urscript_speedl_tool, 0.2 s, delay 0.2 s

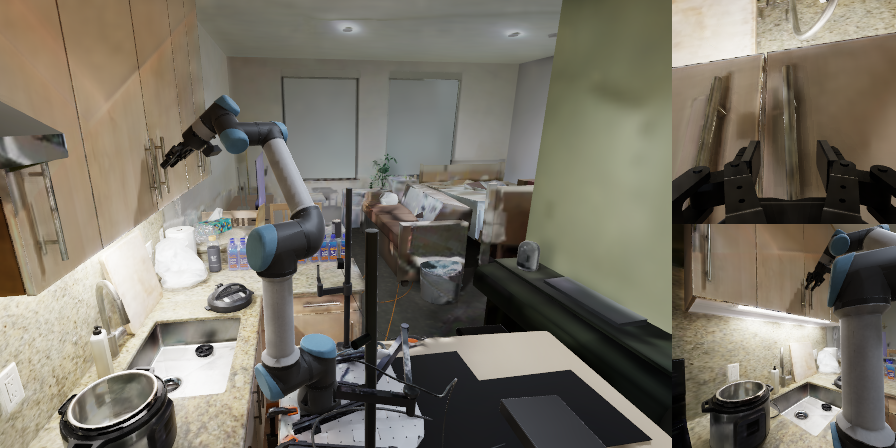R -562 134 1205, -77 64 5, -6 -1 -100, 42. Camera 1042, 0 28 96, 100 0 0

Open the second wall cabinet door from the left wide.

speedl(in_tool([-0.010, -0.001, 0.006, 0.00, 0.00, 0.00]), a=5)
rq_move(128)
